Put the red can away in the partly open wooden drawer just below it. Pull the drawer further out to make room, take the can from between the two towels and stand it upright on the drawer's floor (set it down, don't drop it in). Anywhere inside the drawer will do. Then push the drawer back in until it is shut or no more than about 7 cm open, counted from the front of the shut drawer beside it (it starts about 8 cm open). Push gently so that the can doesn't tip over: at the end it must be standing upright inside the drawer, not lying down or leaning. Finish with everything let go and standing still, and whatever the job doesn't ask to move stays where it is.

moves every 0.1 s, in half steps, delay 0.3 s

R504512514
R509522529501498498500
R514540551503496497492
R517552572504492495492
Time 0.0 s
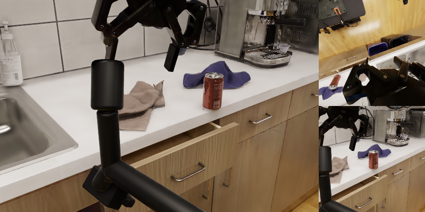C524 R493534354475597502411478460087e611451291

R518556576506492496494
R518558581504490495495
R518560581506490496494
R519560583506490496495
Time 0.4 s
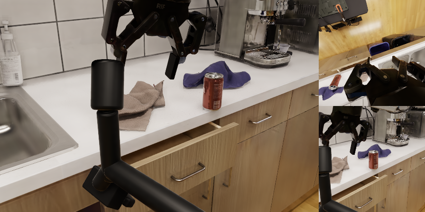C524 R495539360476597503411480459078e608450294

R514544562505492498500
R514544562505492498494
R515546567506492496494
R518552576506490496495
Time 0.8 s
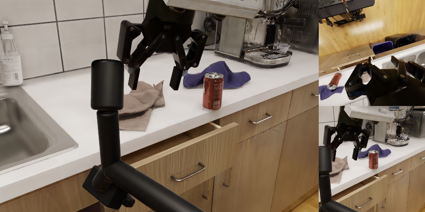C524 R498548371479598503412482456073e603449299

R514540562503492497500
R513544564503492497494
R511544570506492496494
R512548581506490496495
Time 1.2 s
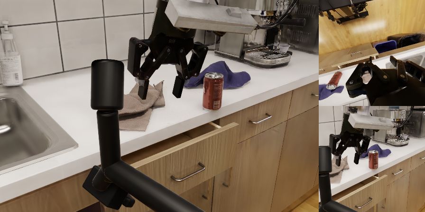C524 R501556381481598504413485453067e598448306

R507538564506492496500
R508540568503492497495
R508544573506490496495
R511550582506490496495
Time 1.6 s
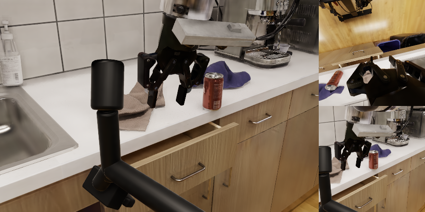C524 R503562388483598505414487451060e594448311

R508538568505492498500
R509542571503492497494
R509544575504490495494
R512550585506490496494
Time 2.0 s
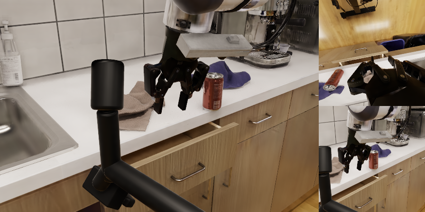C524 R506570398485599506415490448055e589449319

R508540568506492496500
R509544571506492496494
R510546574506490496495
R513552583506490496495
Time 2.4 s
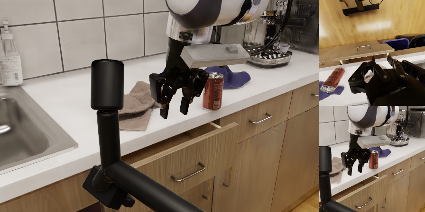C524 R508575405486599507416492446049e585450325

R509540569503492497500
R508540568503492497495
R505536563505492498495
R506532561505492498495
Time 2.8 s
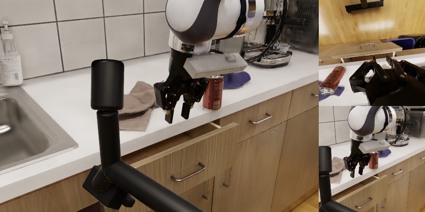C524 R510582414488599508418495444043e581453333

R507530558505492498500
R505526551505494498500
R503516539505494498500
R501512534505494498500
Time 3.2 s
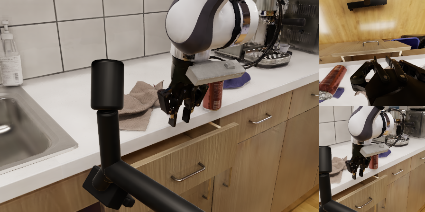C524 R512589422490599508419496442038e578456340

R502510530505494498500
R504508531504494499500
R504510531503496499500
R506510532
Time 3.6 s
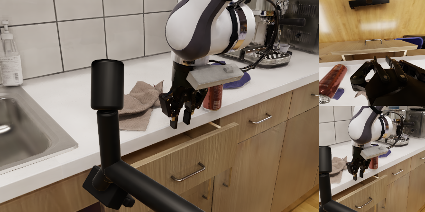C524 R513591425491599509419498441038e576458343

R504510531503496499500
R503506527504496499500
R501502522504496499500
R500500517504496499500
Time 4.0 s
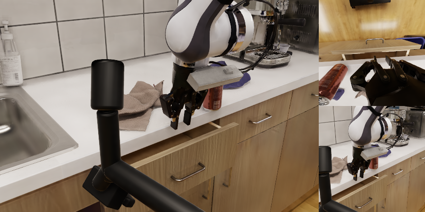C524 R513593428491599509420498440038e575459345

R501498515
R501498515
R502496513
R500498511
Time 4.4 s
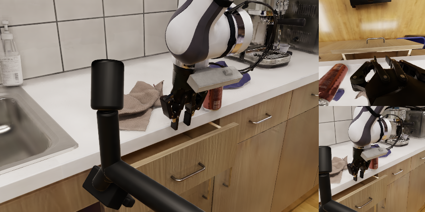C524 R513594428491599509420498440038e575460346

R500498506
R499500504
hold
hold
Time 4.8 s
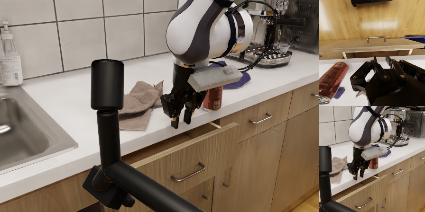C524 R514594430491599510421499439038e575460346

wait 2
R493524508
R485550518
R481570523
R479580524
R482572521
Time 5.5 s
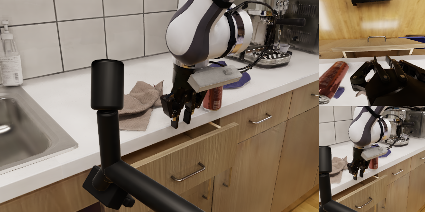C524 R513595431491599511421500439038e574462348

R486560516
R492542510
R493528508
R497514503
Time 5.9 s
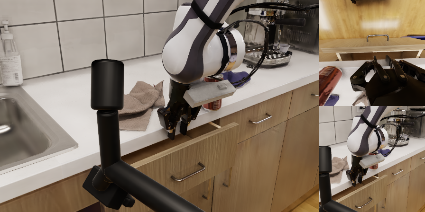C524 R512605433491599510421499438038e570466354

R498508499
R503502492
R510500484
R521498471
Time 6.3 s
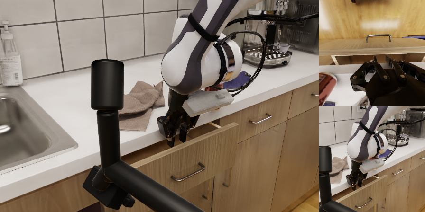C524 R511610434491599510421499438038e568470357

R532498456
R548494436
R565494413
R564496415
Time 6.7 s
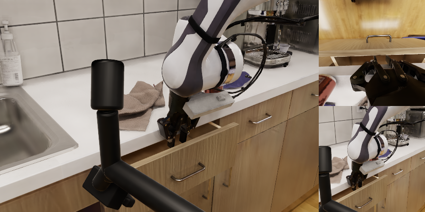C524 R512611433490599511421499438038e569469356

R575496401495500496500
R580496393493500495500
R583496391495500496500
R587496386495500496500
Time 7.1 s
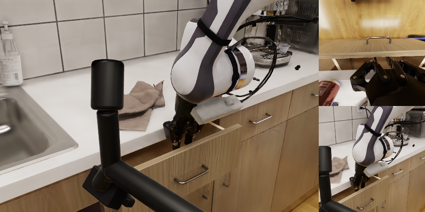C524 R516611428489599513421500438038e570467354

R588496383495500496500
R575496401495500496500
R568496410495500496500
R561496418494500498500
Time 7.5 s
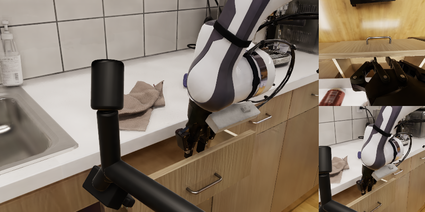C524 R523611418490599513421500439038e573462349

R553496429
R547496438
R537476449
R529458461
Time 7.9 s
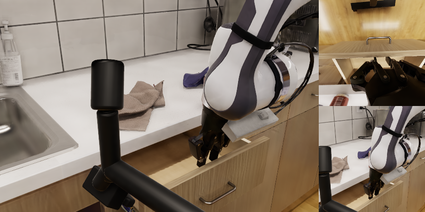C524 R531611409490599513421500438038e577459344

R526422480
R527392495
R533366516496502499508
R535350532496502499508
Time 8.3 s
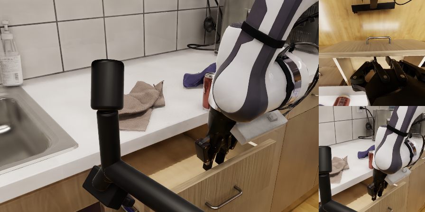C524 R533609406490599512422500438038e579457341

R537346545498502499514
R537350551497502501507
R534364565496502501515
R531376575496502501509
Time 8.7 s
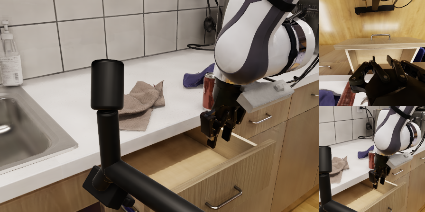C524 R536593411491599512422501438047e587452331

R523404580496502501515
R514430581493500502508
R508450579493500502507
R502474556493500502500
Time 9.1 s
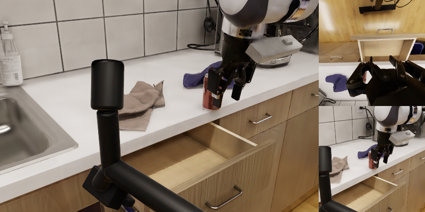C524 R541572423492599513421502438063e592449324

R498488561493500502507
R495492568493500502507
R494490583493502502506
R494492564493502502500
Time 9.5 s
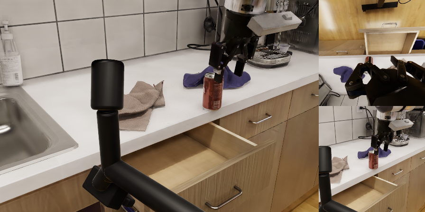C524 R543564435492599514421502438071e592450327

R493498563493502502506
R491502556493500502506
R491502554493500502506
R493502550493500502500
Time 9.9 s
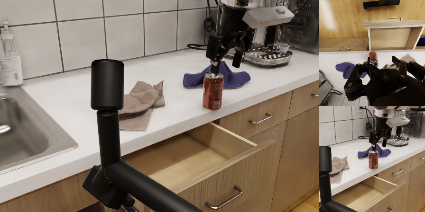C524 R543562445492599514421502439078e589452334

R494502542492500504500
R494502528492500504500
R495500521492502504500
R495500515493502502500
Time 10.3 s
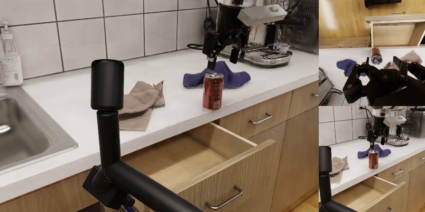C524 R542562454493599514421503438084e587455340

R495498515495502502500
R495498513494502504500
R495500513494500504500
R497500514492500504500
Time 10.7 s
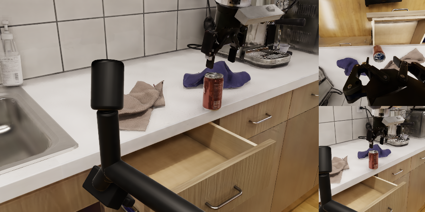C524 R541563458493599513421502438084e585457344

R497500508493500502500
R497500503493502502500
R497498497494502504500
R498498495494502504500
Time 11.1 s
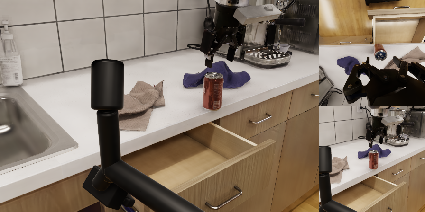C524 R541563461492599513421502438084e585457346

R498498493494502504500
R498498493495502502500
R498498493
R498498495
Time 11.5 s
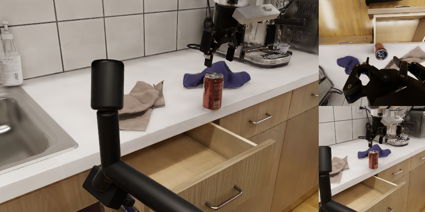C524 R541563462492599512421502438084e585458347

R497498497
hold
hold
hold
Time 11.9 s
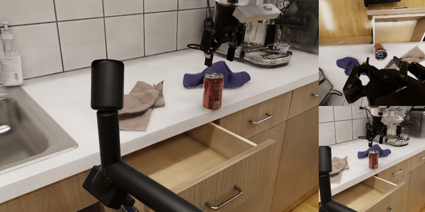C524 R541563461492599511421500439084e585458347

hold
hold
hold
hold
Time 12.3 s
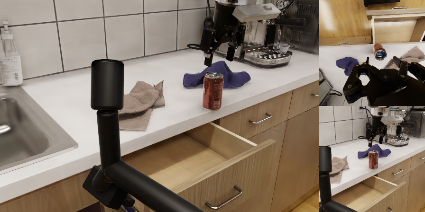C524 R541563461491599511421500439084e585458348

R494530498
R487558495
R487558495
R487574502
R489578507
R494562506
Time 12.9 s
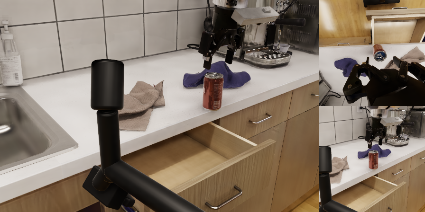C524 R540567460492599509421499438084e584459349

R494552506
R494542504
R494526504
R495514502
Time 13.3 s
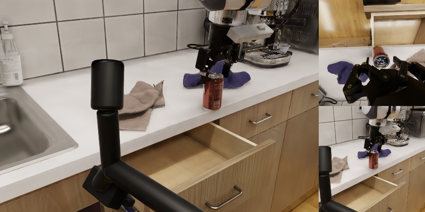C524 R539576461492599509421499438084e582462353

R496506501503500503460
R497502501503500503460
R497500501504500501460
R500502500504500501460
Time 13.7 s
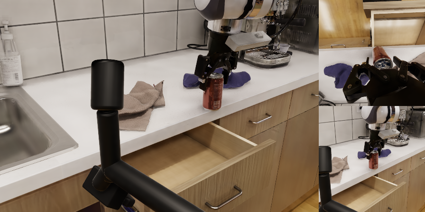C524 R539580461492599509421499438083e581463355

R501502498502500501460
R501502496502500501460
R501502496502500501460
R502502494500500500460
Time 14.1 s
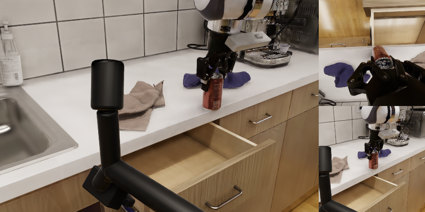C524 R538580462491599510421499438058e581463355

R502502494
R502502494
R502502494
R502502494
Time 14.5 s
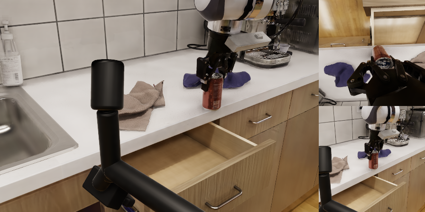C524 R538580462491599511421499439058e581463355

R502488494
R502474494
R506454489
R509434486
R508436488
R507444492
R506460494
R506472496
R505478498
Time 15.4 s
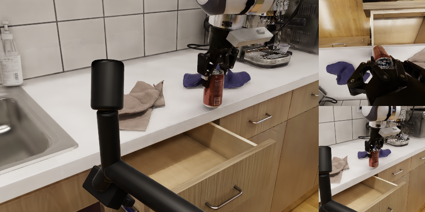C524 R538576461491599510421499438058e582462353

R504478499
R504478501
R503482503
R502488505
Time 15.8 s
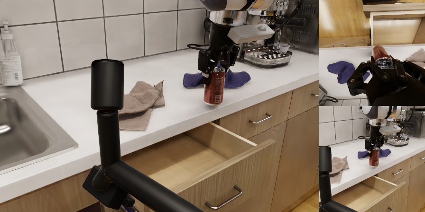C524 R539575460491599510421499438058e583461351

R502496505
R502502507
R500504506
R500504506
